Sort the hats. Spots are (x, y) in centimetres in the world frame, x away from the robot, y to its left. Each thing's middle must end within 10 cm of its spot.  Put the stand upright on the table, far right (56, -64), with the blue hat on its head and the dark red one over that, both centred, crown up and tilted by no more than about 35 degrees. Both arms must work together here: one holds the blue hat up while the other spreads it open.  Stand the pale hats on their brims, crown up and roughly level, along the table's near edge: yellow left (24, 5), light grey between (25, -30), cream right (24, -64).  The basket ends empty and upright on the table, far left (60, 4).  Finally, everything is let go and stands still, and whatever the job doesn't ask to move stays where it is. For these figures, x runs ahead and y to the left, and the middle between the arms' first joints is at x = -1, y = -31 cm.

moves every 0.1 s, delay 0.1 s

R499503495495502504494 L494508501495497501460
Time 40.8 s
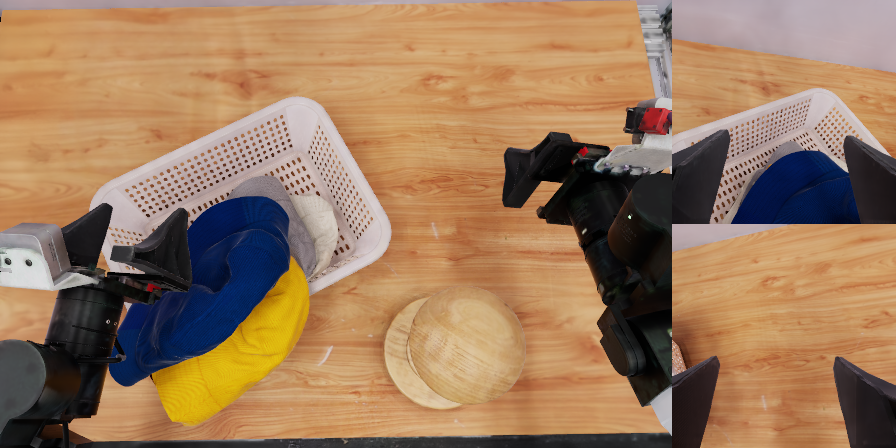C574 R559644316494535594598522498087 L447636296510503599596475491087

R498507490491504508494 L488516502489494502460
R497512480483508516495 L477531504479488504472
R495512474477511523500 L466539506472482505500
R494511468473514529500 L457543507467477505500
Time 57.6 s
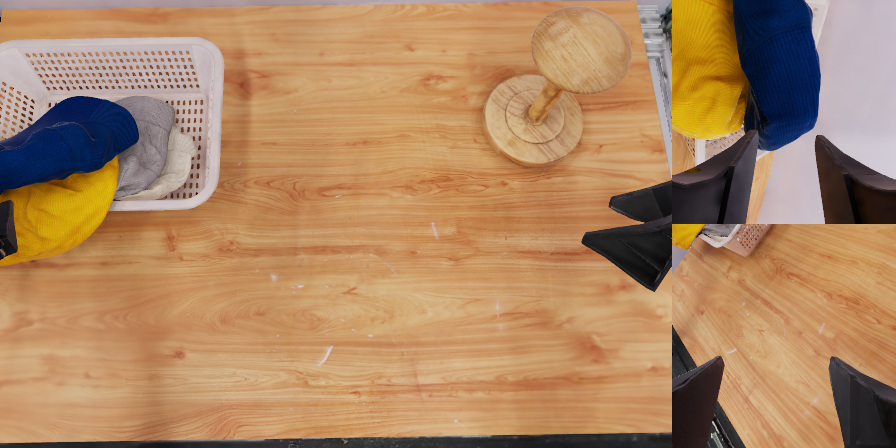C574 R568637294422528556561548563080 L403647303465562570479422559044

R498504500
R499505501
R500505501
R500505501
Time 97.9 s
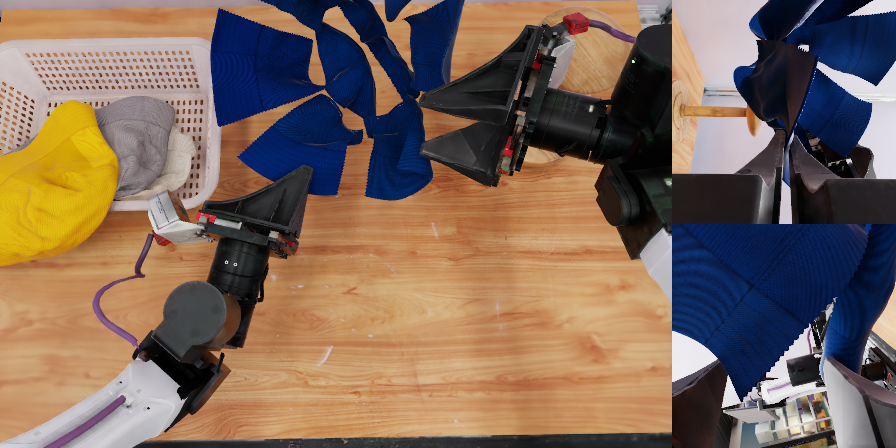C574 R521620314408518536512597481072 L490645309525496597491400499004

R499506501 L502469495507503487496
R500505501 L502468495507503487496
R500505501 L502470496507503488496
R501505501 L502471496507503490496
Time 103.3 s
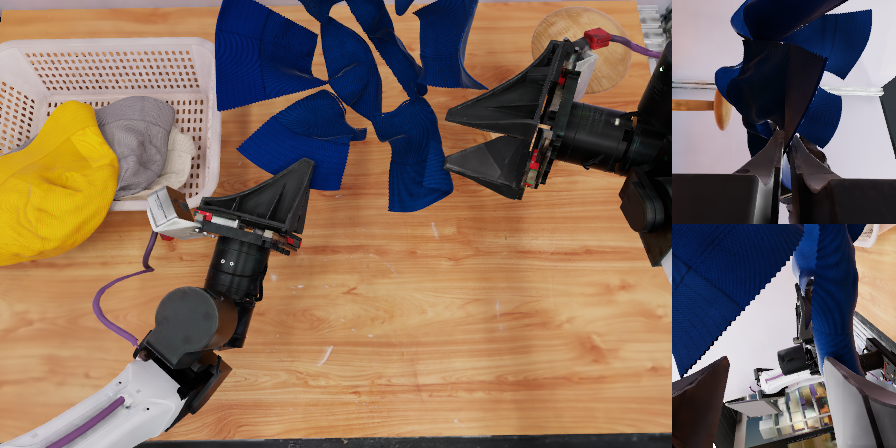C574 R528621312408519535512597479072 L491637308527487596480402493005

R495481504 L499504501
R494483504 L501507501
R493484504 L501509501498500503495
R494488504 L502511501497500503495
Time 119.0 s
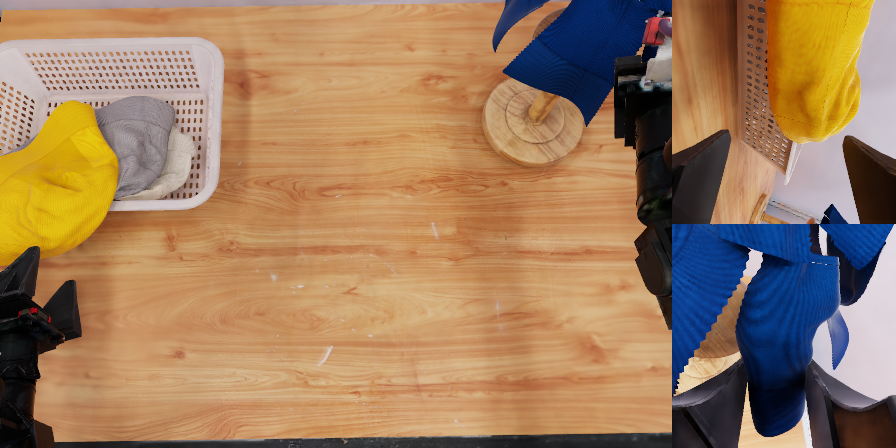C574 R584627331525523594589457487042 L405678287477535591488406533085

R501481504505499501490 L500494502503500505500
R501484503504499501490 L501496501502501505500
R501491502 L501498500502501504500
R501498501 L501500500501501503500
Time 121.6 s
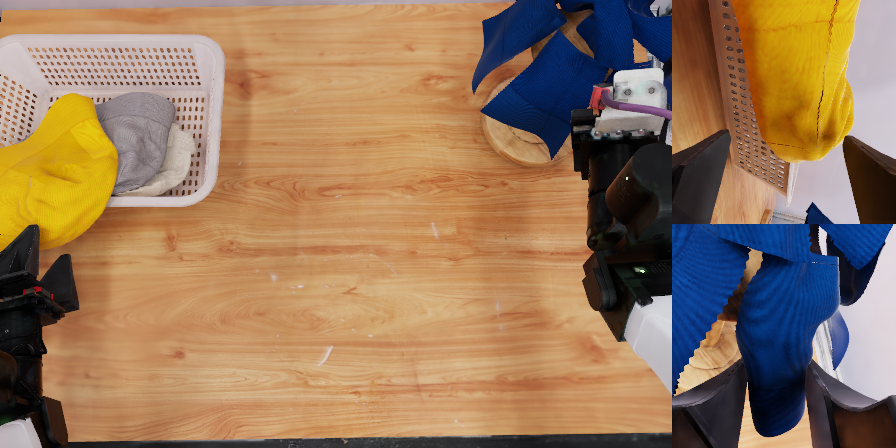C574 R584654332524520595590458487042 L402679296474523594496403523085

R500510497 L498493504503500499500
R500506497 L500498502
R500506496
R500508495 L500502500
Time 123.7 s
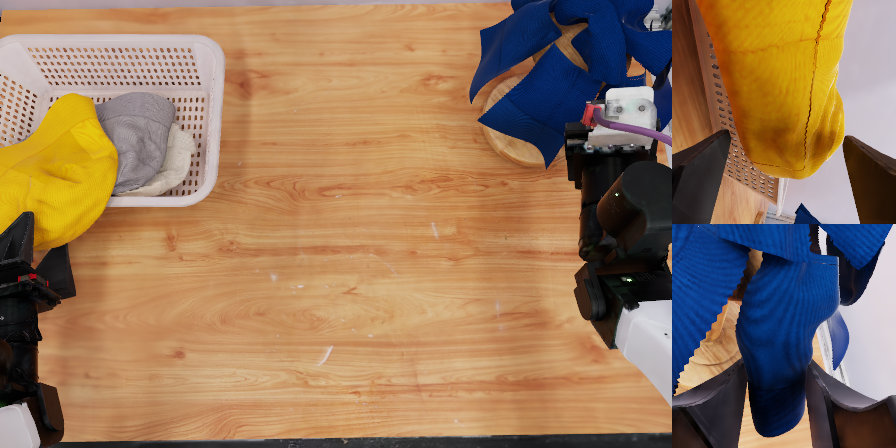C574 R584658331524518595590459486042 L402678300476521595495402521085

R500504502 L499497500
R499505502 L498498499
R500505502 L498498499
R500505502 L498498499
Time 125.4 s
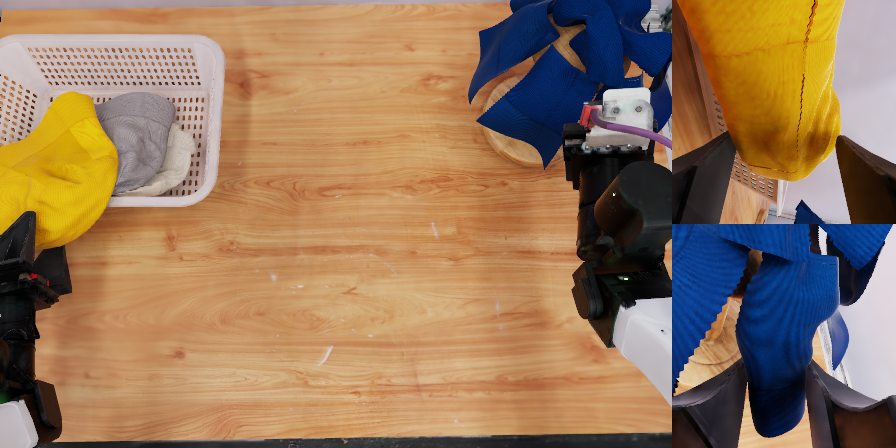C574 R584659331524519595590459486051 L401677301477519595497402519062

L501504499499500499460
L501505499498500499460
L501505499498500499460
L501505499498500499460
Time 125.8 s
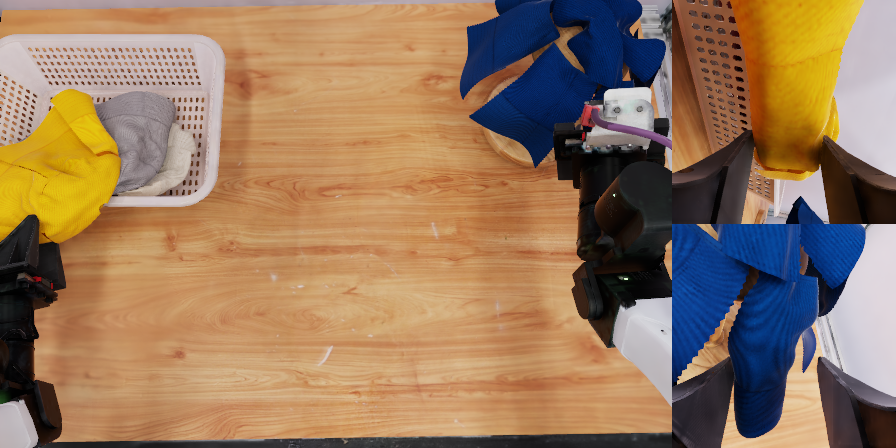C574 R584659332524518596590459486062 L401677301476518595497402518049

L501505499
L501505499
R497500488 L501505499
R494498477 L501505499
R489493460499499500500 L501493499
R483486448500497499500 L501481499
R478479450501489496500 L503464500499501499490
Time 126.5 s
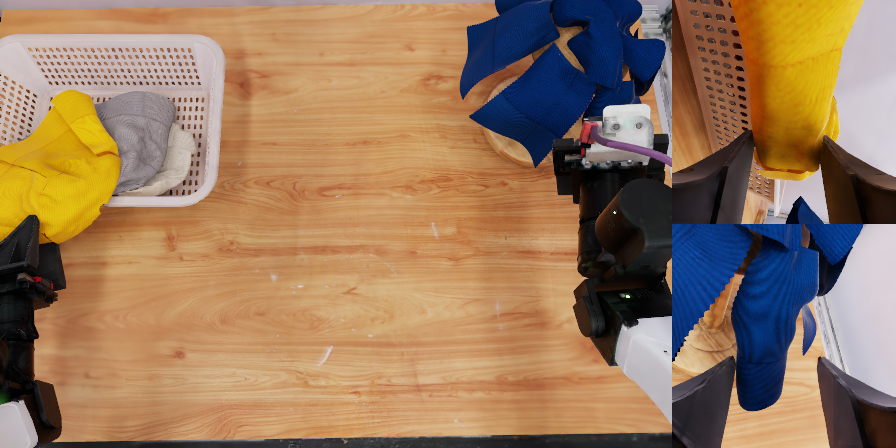C574 R582659325522519596590458487062 L401676301476520595497402519049

R477481457500483494500 L506451501500503500490
R474485467497472489500 L522444505499510500490
R467490472494463485500 L539448505496517499490
R462490474493455482500 L558454505492524499490
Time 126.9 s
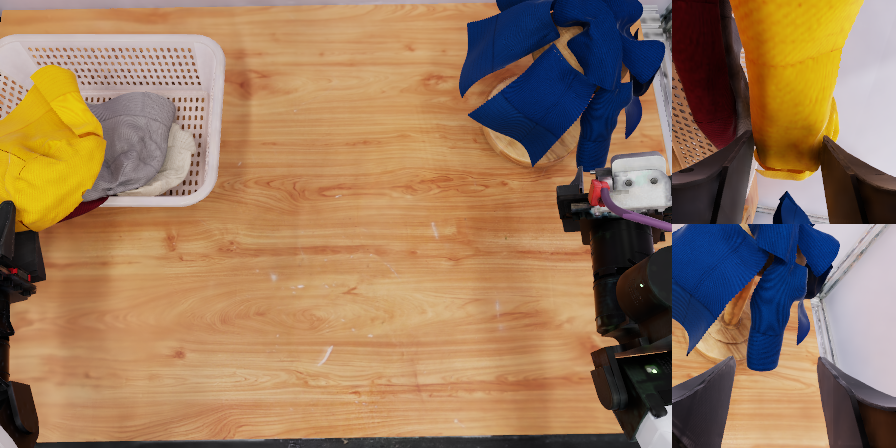C574 R577647312508511599590456498062 L403659301479516597499401516049

R457490473493451480500 L567459504490529499490
R451487473494447480500 L572464498490533499490
R447479472496445480500 L575466492492537500490
R443477471499445481500 L571474483495539500490
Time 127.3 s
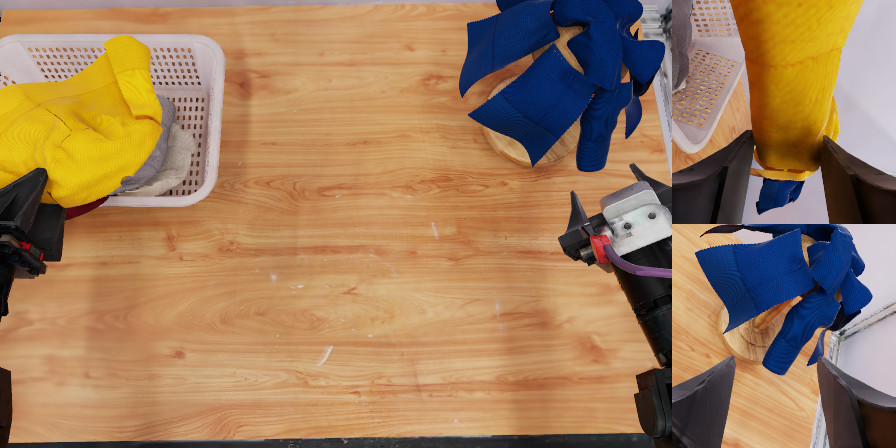C574 R570642305471516594575442533062 L422644305507522597503402522049

R439479469501445482500 L568478478497539500490
R427489475506450483500 L557484478499535500490
R419498482510454485500 L550487480500532500490
R409506491517462488500 L538488483502525500490
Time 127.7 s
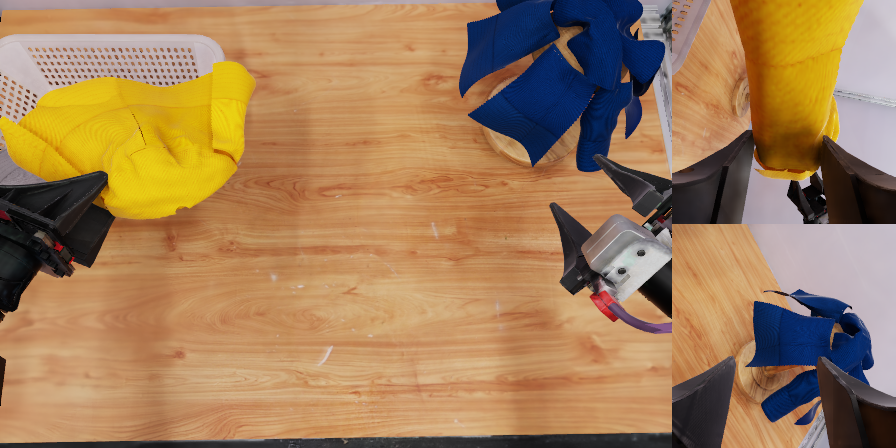C574 R555633299434519573542428556062 L440639301539527588510404525049

R409505500523469491500 L530487486503520500490
R414502509529476493500 L519486491504514500490
R421501516531482495500 L512486495505509500490
R431497519532487496500 L507487497505506501490
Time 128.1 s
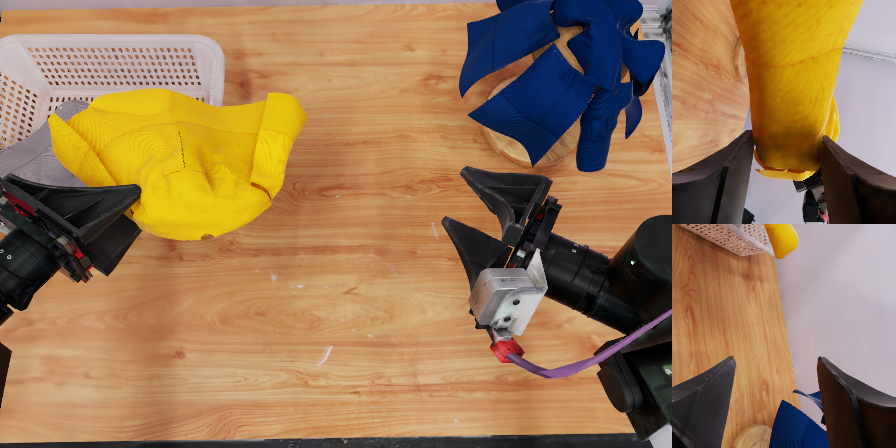C574 R526637297413515547514417554062 L447639298554528580513404525049

R438493518531489498500 L506488498505504501490
R449489514528491499500 L505488499505503501490
R456485512526492500500 L505487499505503500490
R466479510523494501500 L504488499505503500490
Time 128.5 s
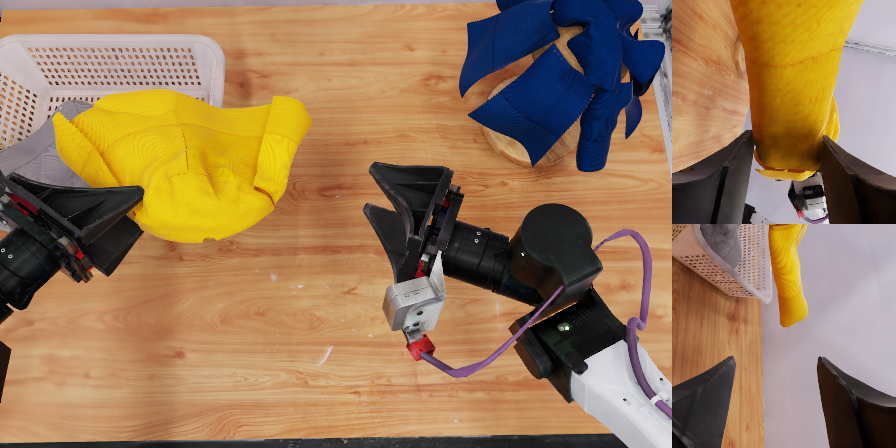C574 R506643300407509535504407536062 L448638298556527578514404524049

R473477508520495501500 L502491499504502500490
R484480505514498501500 L501494500503501500490
R491484502509499501500 L501495501
R495488501506500501500 L500496501
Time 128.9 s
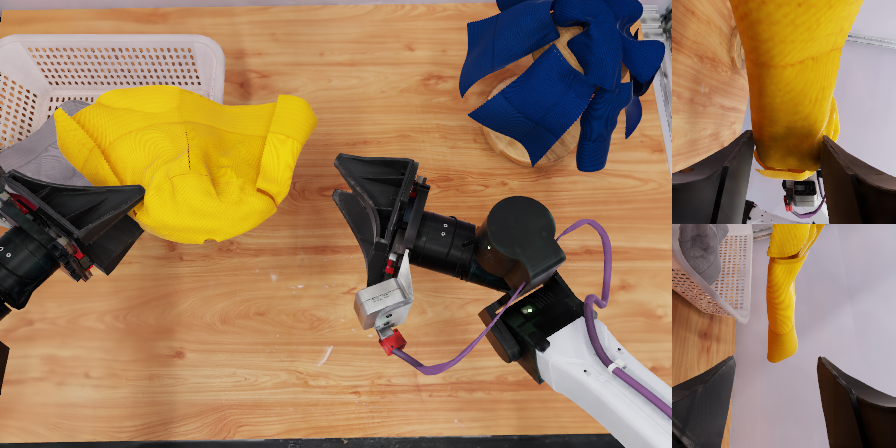C574 R499641302405504531503403522062 L449636297557526578514403521049

R496490501504500501500 L500497501
R496492501503500500500
R496493501
R497494501
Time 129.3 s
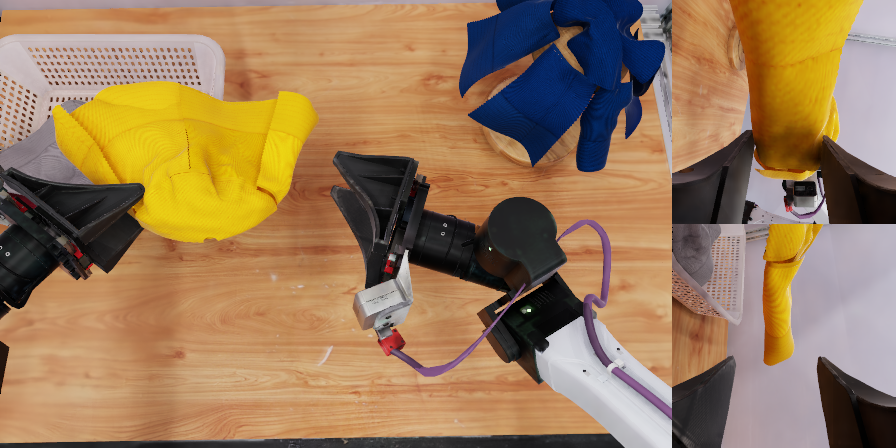C574 R498639303405502531504402519062 L449636298557525578514403520049

R498498500
R499502500
R500504500
R500504500
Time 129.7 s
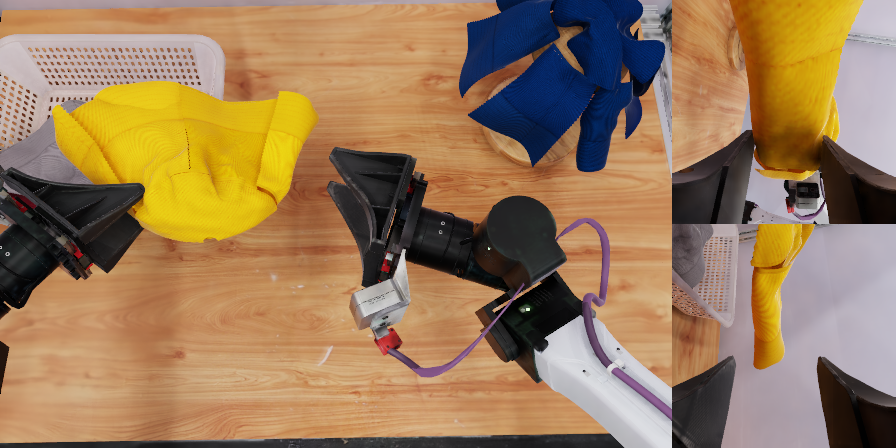C574 R497637303405501531505402517062 L449636298557525578514403520049

R500504500
R500503500
hold
hold
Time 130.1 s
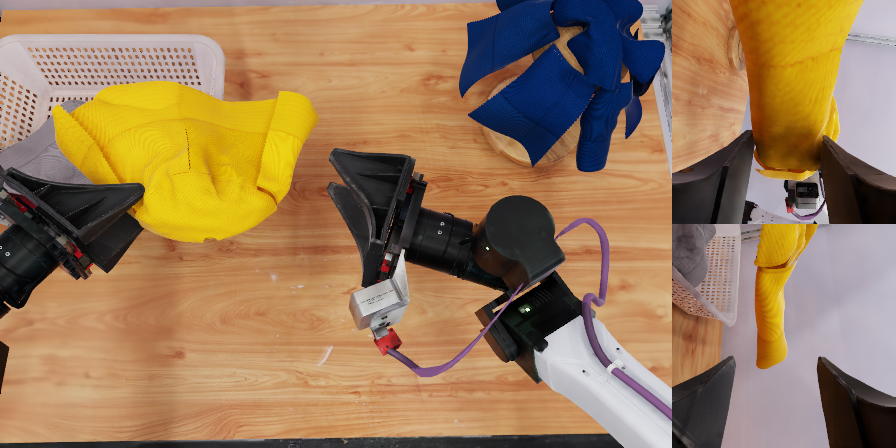C574 R497638303405502531504402518062 L449636298557525578514403520049

hold
hold
hold
R490502502500500505494
R480505503499500510494
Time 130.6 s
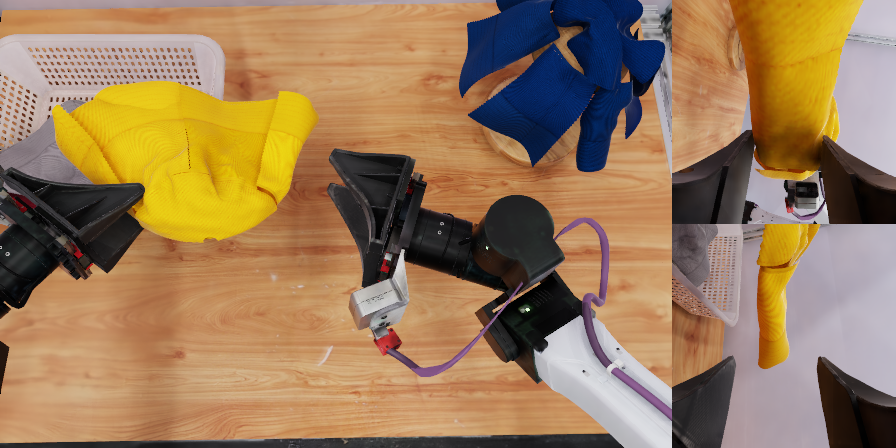C574 R497638303405502531504402518062 L449636298557525578515403520049

R473503506499500511495
R472498508500501510500
R479486509502502508500
R483477510504502508500
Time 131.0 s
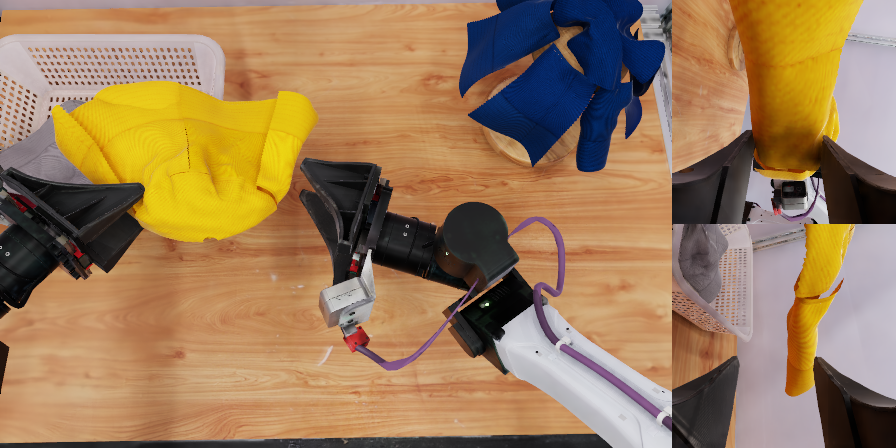C574 R488644304405500530507403523057 L449636298557525578515403520049

R491480507504502506500
R497488504502501504500
R500493501501501503500
R501494501501501503500
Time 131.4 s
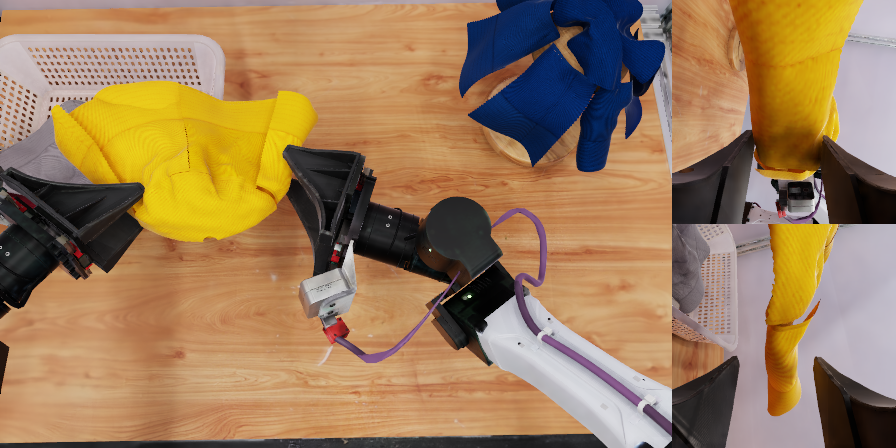C574 R485640305405496531511403520057 L449636298557525578515403520049

R501494500501501503500
R500494500501500503500
R500495500
R500497500
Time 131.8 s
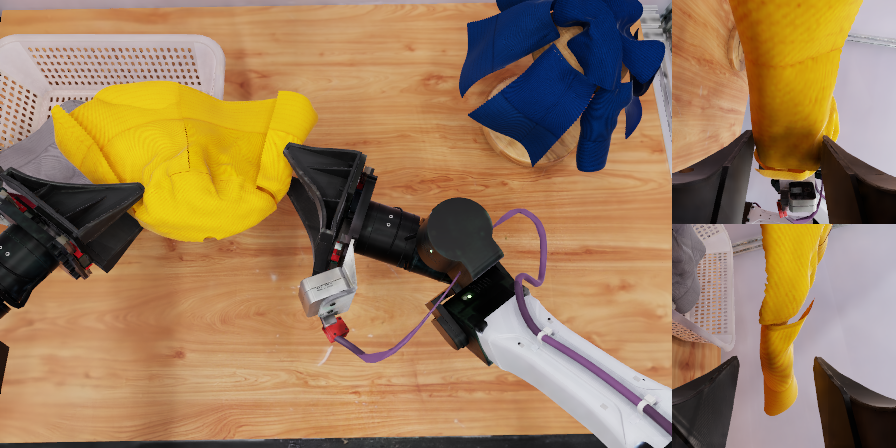C574 R485639306405494532513403520057 L449636298557525578515403520049

hold
hold
R500500499500500500460
R500501499500500500460
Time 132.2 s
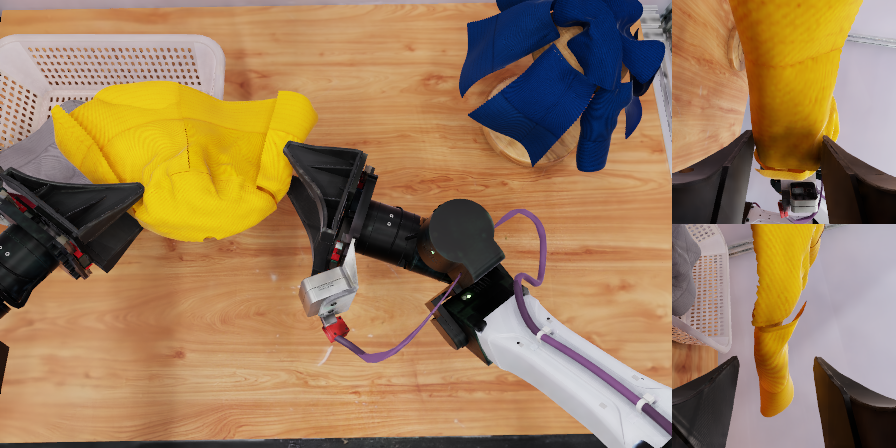C574 R485638306405493531514403519051 L449636298557525578514403520049

R500501500500500500460
R500501499500500499480
R500501500500500499481
R500501500500500499481
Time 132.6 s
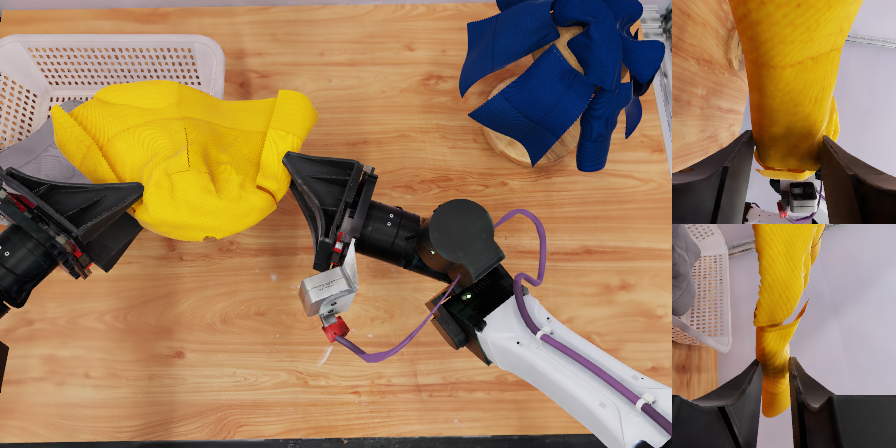C574 R485638306405493532514403519020 L449635298557524578514403520049

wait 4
L500501499500500500518
L500501499500500500518
L500501499500500500517
hold
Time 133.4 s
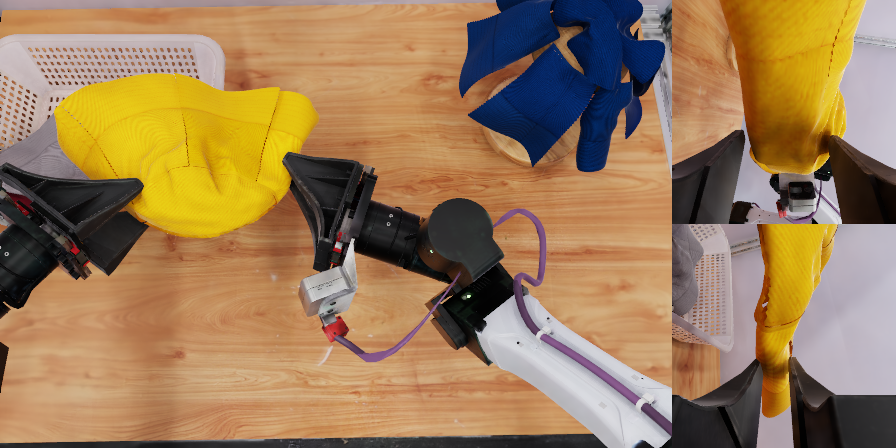C574 R485639306405494532513403520020 L449635298557524578514403520065

R500497499 L500502500
R500497499 L500503500
R500497499 L500503500
R500497499 L493500492
R500497499 L486498483
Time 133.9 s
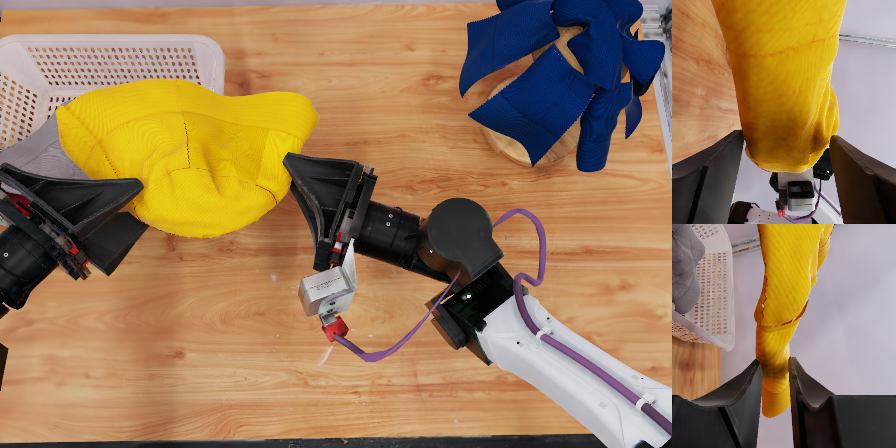C574 R485640306405494532513403520020 L449635297557524578514403520065

R500497499 L481494471
R500497499 L478494463
R500497500 L495497461500500499500
R501498500 L512501463500500497500
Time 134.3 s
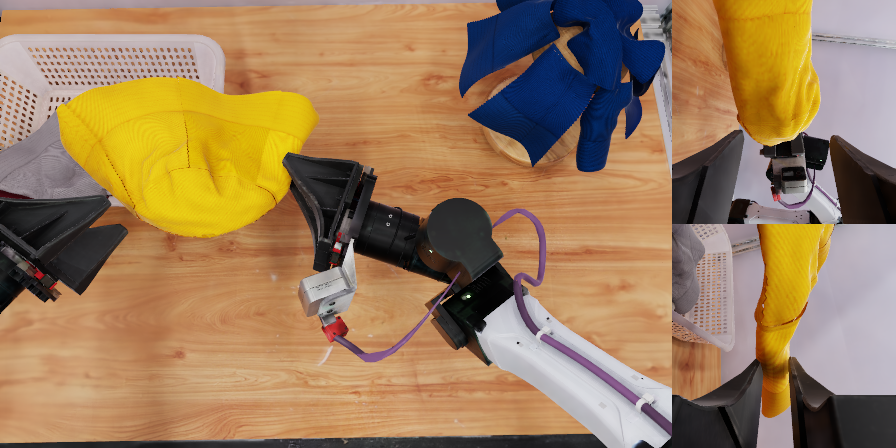C574 R485640306405494532513403520020 L443629290554521581514402516065

R503496501494500502490 L535505471501498495500
R505495501488501504490 L548505480500494492500
R510492503476502506490 L549507497500491492500
R514486505467503508490 L539507514500486492500
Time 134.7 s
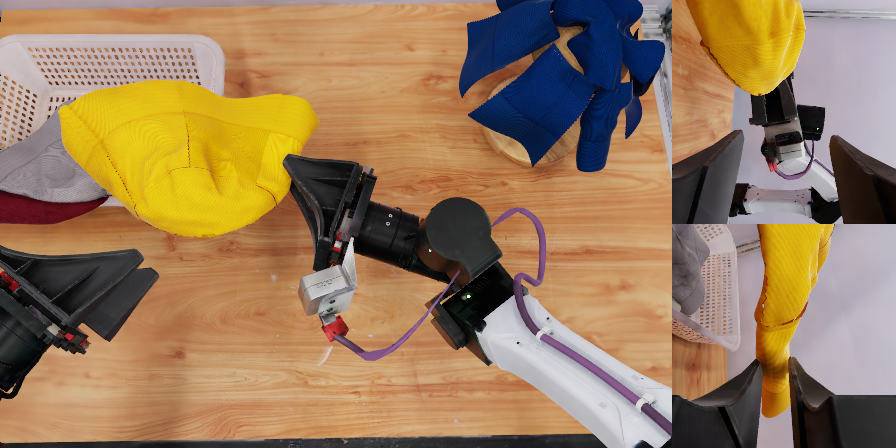C574 R485641306405496532513404526020 L457626278559513579512401508065

R519479507459504511490 L523510529500483494500
R521479509454505512490 L515513535499482495500
R523487509449505512490 L511512534500484497500
R522495507445505511490 L511509529502487497500
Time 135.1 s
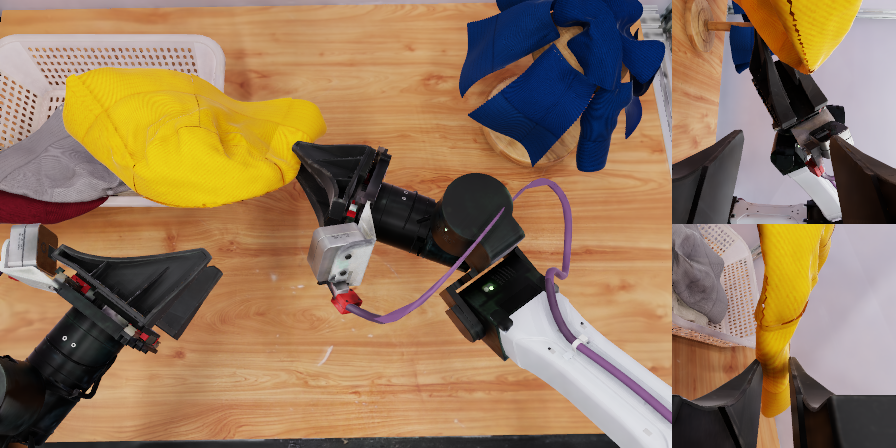C574 R488633307407499536522419554020 L469628281555510583508401507065

R521500504443504510490 L514507524503490497500
R520499501443503510490 L514508522503492497500
R519498499444502512490 L516508520502493497500
R518499497444502513490 L517507519502493497500
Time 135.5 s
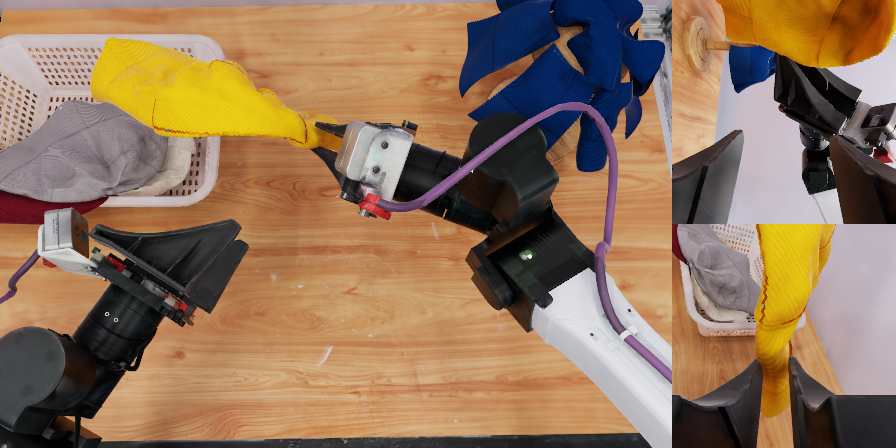C574 R494628311409509540532455583020 L475630287550509586506400507065

R515505496443503514490 L518507518502494497500
R512511497442503515490 L518506518503494497500
R509516498442504517490 L515502517503494497500
R508517498443505518490 L513499516504494497500
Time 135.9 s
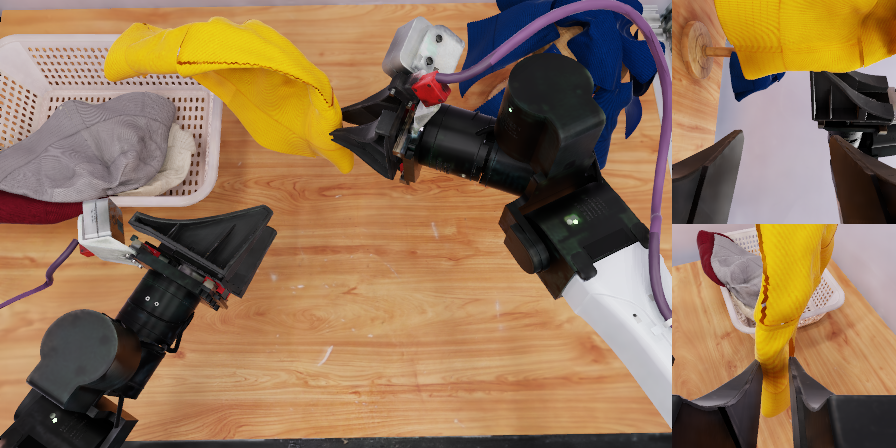C574 R498623313409515539539501592020 L482634292548509587506400506065

R507513498444506520490 L507494511504495497500
R507506498446506521490 L503491509504496496500
R507502500448507522490 L500489506503497497500
R507500501448507522490 L500491505502498497500
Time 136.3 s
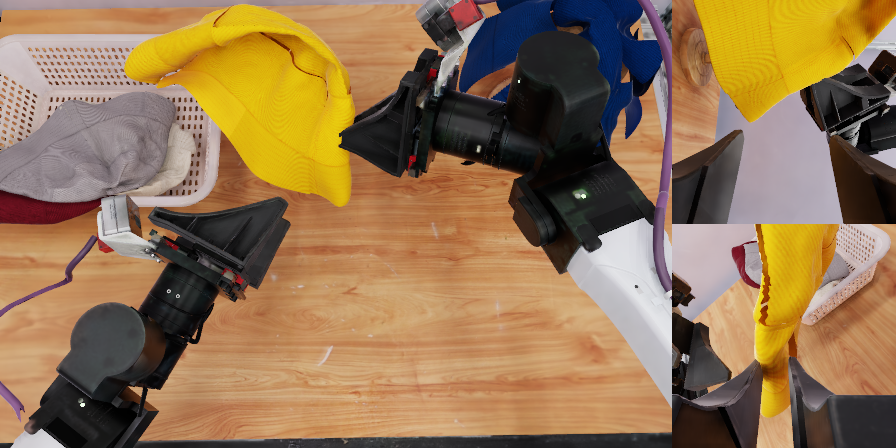C574 R501625314409519538542551575020 L484635294546507589505400505065

R507500501449507522490 L500494504501498498500
R507499502450507522490 L500495504
R507498502454506520490 L500496504
R506499502458506519490 L501498502
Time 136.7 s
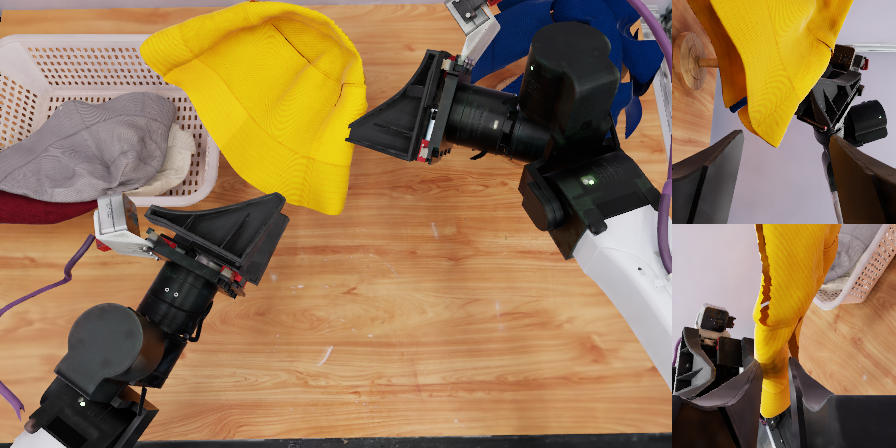C574 R503625315409520537535585539020 L484634295545505589504400504065

R505501503464505516490
R505502503469504514490
R505505503475502511490
R505508503479502509490
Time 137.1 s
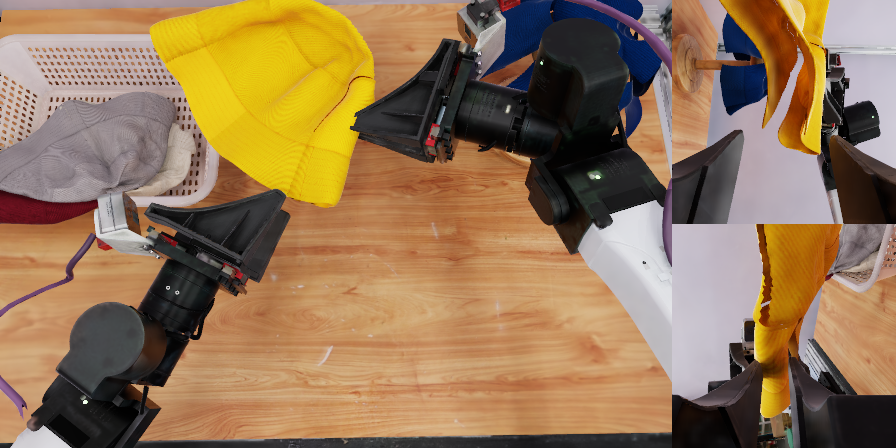C574 R505622316409520537524597508020 L484633295544504590503400503065

R504510502485501506490
R503511502490500504490
R503511502494499503490
R503511502496499502490
